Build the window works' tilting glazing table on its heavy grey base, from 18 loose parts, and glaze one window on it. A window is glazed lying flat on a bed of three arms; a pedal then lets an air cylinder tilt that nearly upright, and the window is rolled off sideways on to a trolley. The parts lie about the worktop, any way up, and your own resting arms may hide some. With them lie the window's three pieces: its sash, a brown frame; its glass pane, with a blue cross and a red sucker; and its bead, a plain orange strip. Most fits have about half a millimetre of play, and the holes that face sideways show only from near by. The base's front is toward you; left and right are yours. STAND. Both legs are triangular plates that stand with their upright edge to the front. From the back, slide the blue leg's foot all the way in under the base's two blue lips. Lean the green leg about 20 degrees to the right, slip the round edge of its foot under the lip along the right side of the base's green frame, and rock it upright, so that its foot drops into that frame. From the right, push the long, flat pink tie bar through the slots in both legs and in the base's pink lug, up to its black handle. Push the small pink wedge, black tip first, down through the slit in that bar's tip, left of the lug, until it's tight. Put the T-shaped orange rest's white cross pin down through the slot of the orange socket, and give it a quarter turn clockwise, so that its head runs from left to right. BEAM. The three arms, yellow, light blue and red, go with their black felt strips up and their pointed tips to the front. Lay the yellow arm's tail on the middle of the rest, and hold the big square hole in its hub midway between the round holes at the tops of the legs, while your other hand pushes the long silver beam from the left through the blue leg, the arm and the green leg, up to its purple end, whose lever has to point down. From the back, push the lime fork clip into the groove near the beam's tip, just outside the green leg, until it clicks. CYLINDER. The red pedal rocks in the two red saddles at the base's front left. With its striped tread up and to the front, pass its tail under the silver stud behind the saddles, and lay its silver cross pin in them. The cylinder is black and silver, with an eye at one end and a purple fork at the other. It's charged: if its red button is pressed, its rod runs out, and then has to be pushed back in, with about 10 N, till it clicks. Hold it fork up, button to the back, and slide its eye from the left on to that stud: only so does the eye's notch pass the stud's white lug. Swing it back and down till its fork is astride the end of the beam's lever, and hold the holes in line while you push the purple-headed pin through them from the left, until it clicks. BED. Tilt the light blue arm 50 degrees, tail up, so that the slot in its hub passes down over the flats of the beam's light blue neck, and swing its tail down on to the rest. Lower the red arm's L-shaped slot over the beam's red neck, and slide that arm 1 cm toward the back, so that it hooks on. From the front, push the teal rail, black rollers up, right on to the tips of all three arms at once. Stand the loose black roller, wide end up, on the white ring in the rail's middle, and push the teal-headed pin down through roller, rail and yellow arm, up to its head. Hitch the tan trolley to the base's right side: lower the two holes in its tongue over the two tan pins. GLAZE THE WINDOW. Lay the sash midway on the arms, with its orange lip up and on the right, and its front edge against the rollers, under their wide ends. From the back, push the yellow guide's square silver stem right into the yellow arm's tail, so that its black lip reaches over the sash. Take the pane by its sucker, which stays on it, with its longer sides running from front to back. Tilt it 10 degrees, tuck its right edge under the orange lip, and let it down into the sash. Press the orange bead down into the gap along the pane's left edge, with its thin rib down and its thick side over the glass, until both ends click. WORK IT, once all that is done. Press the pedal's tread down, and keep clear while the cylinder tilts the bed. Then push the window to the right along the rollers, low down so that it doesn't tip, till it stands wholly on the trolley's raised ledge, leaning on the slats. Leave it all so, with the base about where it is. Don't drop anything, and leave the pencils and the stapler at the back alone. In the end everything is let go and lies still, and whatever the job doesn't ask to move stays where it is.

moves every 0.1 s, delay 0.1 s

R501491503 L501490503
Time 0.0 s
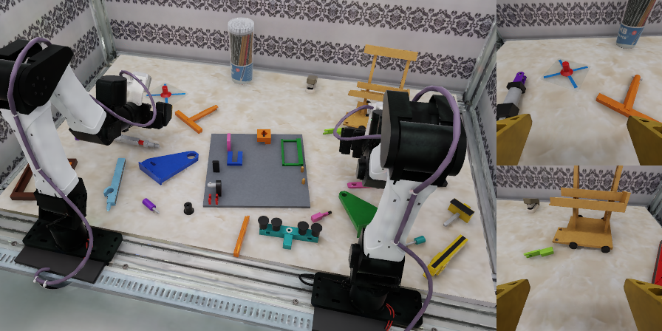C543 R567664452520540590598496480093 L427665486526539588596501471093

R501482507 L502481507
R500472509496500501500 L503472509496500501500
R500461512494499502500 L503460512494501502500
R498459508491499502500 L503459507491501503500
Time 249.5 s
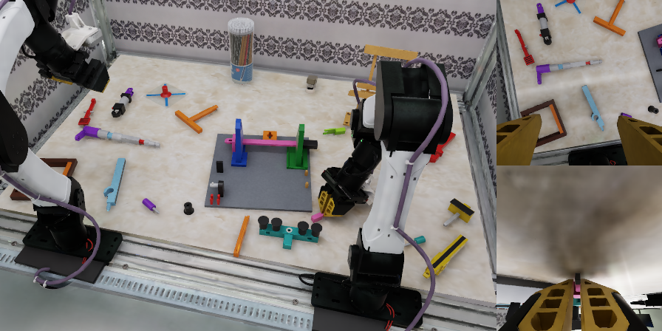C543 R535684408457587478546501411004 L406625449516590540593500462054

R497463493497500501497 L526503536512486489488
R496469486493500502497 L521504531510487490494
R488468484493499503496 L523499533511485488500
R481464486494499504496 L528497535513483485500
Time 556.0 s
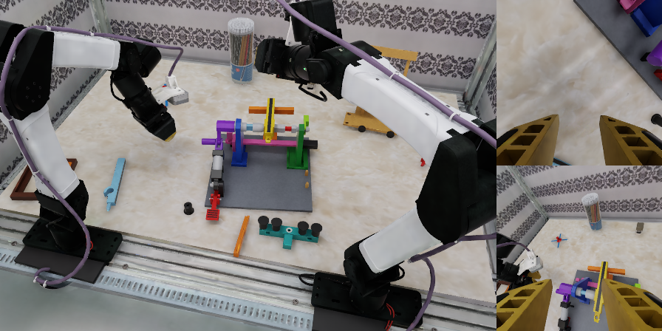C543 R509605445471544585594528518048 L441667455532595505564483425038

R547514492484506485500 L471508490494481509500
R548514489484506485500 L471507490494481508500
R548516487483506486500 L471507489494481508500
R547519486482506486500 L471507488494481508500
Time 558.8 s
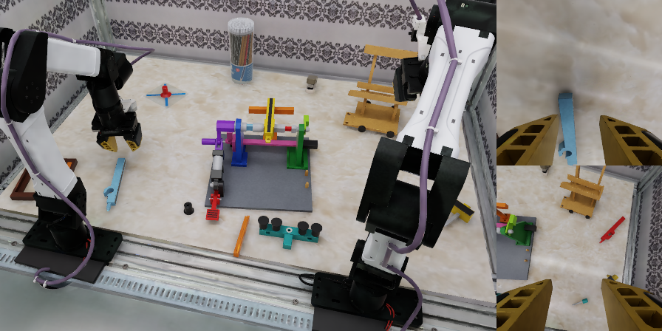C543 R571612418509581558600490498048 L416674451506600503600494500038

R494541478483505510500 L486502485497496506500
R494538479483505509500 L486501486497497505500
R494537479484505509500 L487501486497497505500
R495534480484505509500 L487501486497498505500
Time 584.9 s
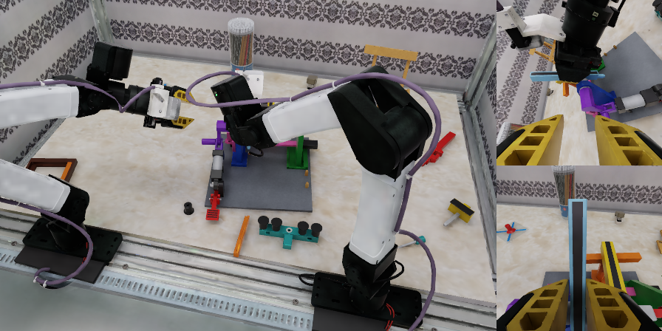C543 R494646456507541591600500493014 L463637441589540521484571432029

R500508499
R500505500
R500501500500500499490
hold
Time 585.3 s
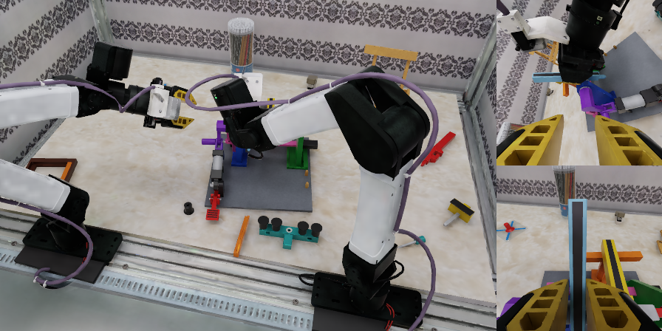C543 R494647455507541591600499493014 L463637441589540521484571432029

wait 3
R501501502497500500490
R502502503495501500490
R503506501490500500490
R503510500486500500490
R502510499485500501490
R502511499484500501490
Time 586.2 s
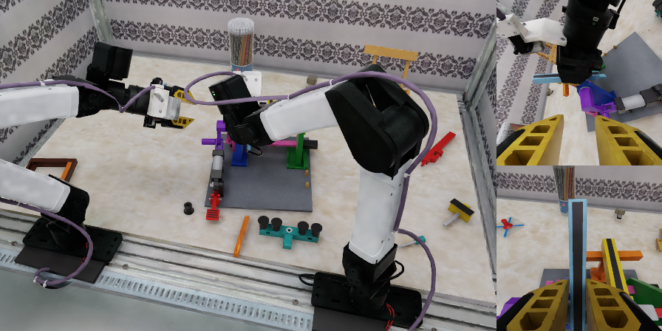C543 R494648456508547588600498492014 L463637441589540521484571432029

R502511499484499501490
R502511498484499502490
R502510498483499502490
R502511498483500502490
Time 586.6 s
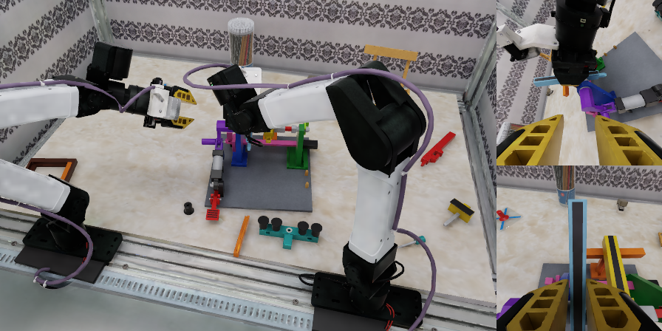C543 R494648457507555583600497493014 L463637441589540521484571432029

R502511497483500502490
R503511497483500502490
R503510497482500503490
R503511496482500503490
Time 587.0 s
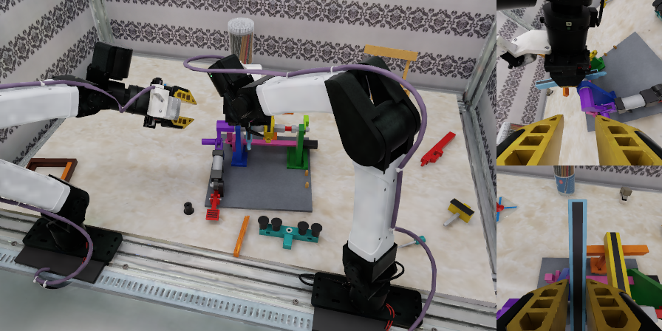C543 R494649457507563577600497493014 L463637441589540521484571432029

R503511496482500503490
R503510495482500502490
R503510495481500502490
R503510495481500502490
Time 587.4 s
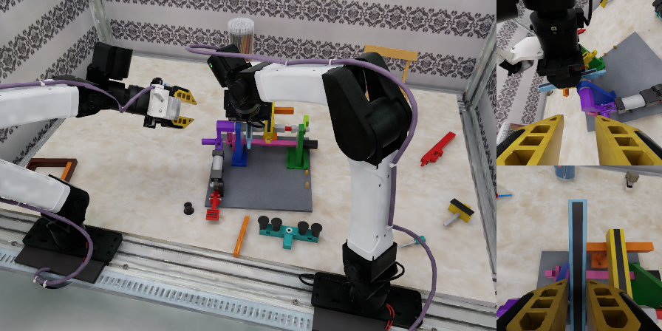C543 R494650458507573568600497494014 L463637441589540521484571432029

R503510494481500503490
R503510494481500503490
R503510493481501503490
R503510493481501502490
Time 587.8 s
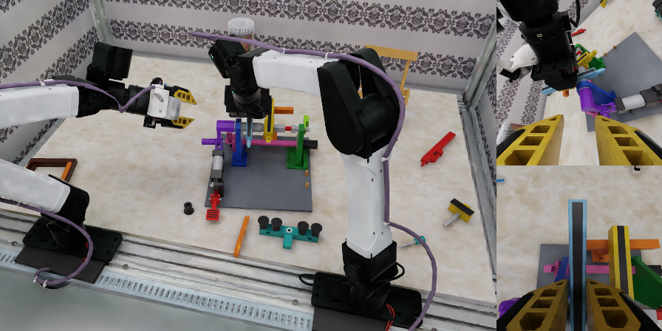C543 R494651459506582557600498494014 L463637441589540521484571432029

R503509494482501502490
R503508495482501503490
R502507496483501503490
R502507497484501503490
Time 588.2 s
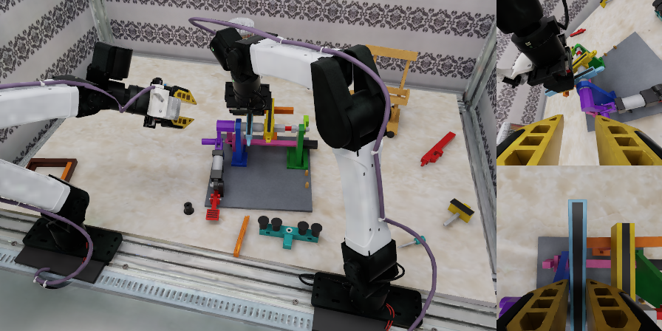C543 R494653459505589546600497494014 L463637441589540521484571432029

R502506498486501503490
R501505498487501503490
R501504499489501503490
R501504499490501503490
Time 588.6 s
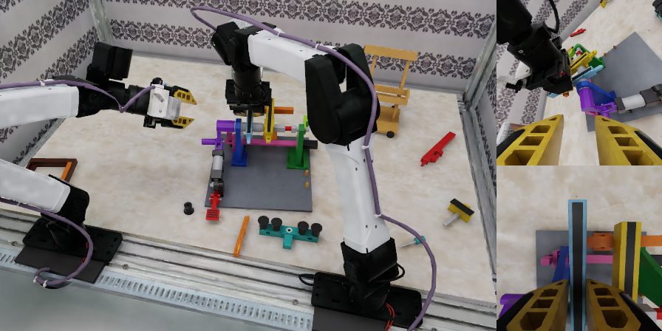C543 R494654459505593536600497494014 L463637441589540521484571432029

R501503499492501503490
R501503500493501503490
R501503500494501503490
R501502499495501503490
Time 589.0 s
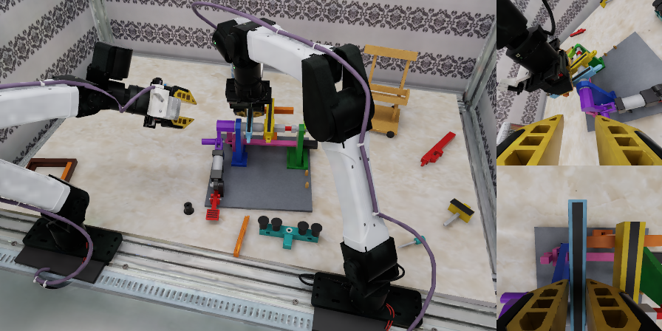C543 R494654460505595532600497494014 L463637441589540521484571432029

R501502499496501503490
R501502500496501502490
R501502500496501502490
R501501499497501502490
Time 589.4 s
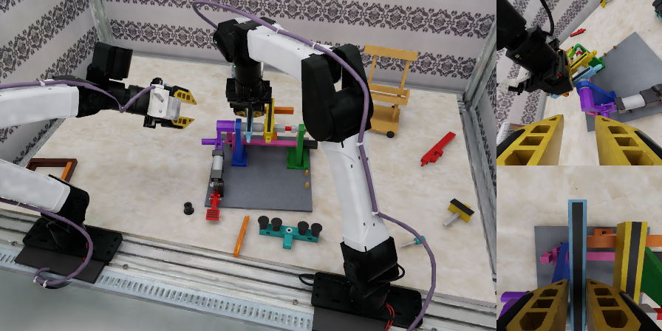C543 R494654459504595530600498493014 L463637441589540521484571432029

hold
hold
hold
hold
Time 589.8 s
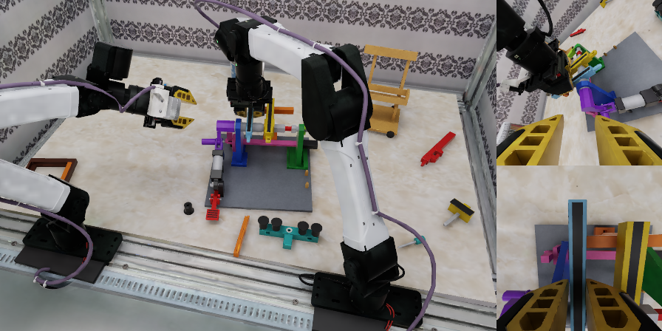C543 R494654459502596529600499493014 L463637441589540521484571432029

hold
R500500500500500499514 L497500504497497500500
R499500500501499499508 L494500508495494501500
R499499500501499499506 L488500513490489503500
R499498500 L482501518486484505500
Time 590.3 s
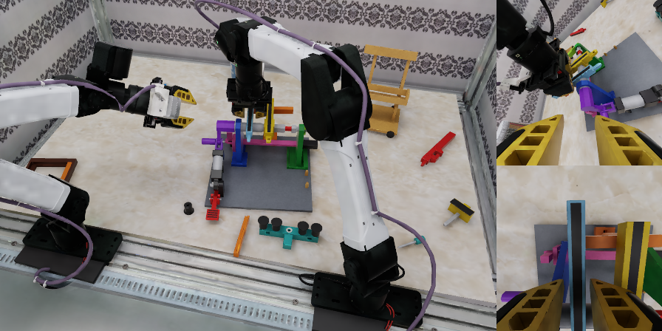C543 R494655460503596528600499493022 L463636442589541522486569429029

R500498500 L477503520482480506500
R500498500 L474507520480478507500
R499490497 L471508519479476507500
R500483495 L470507518479476507500
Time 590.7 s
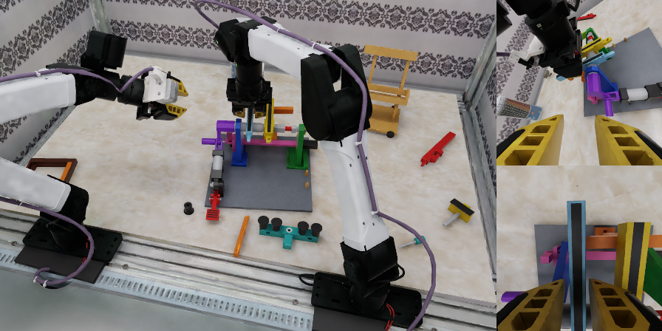C543 R494655460503596529600499493022 L457635448582548530498556417029

R502475491500500499500 L468506516479476507500
R504470485498500498500 L468506514480476507500
R508467482497500497500 L467506511480476507500
R510466482497501497500 L466506509480476506500
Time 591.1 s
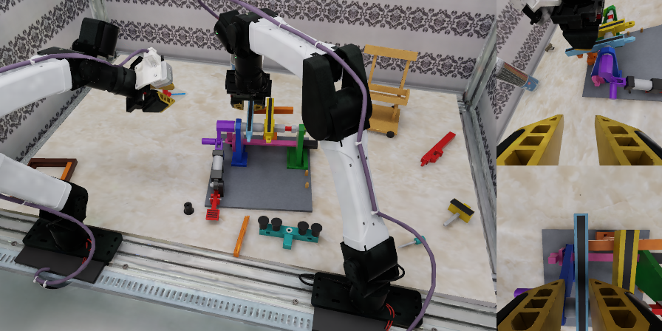C543 R493649461501595531600501493022 L450634453574556537512543411029

R520466489499503498500 L467505507482477506500
R529466496500505499500 L468505505483478505500
R531472498500505499500 L473505502486482505500
R540474503500507499500 L474505501487482504500
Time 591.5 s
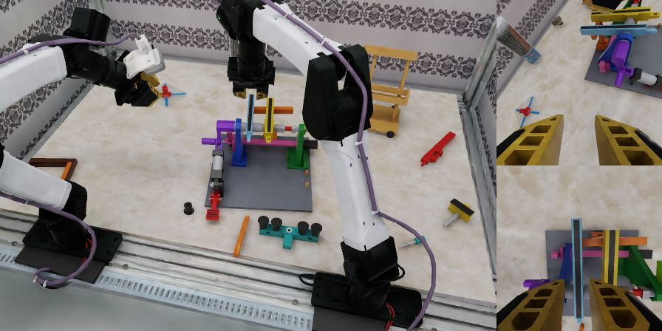C543 R497640462501594533599502490022 L441633456563565543532529410029

R543480504500506499500 L474504500487483504500
R544483504499505499500 L474503501488483504500
R545486504499505499500 L473502500488483504500
R544487504499505499500 L474502498488483504500
